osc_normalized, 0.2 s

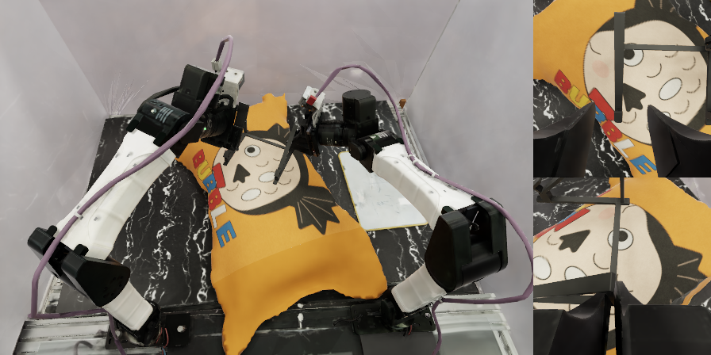R 395 -69 244, 39 86 -32, 91 -42 -2, 5. L 372 83 308, 68 -31 -66, -42 -91 -1, 52. Camera -102 18 841, 55 -3 -84, -5 -100 0

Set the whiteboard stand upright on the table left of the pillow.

[0.000, 0.000, 0.000, 0.000, 0.000, 0.000, 1.00, 0.088, -0.032, -0.046, -0.009, 0.002, -0.022, -0.01]
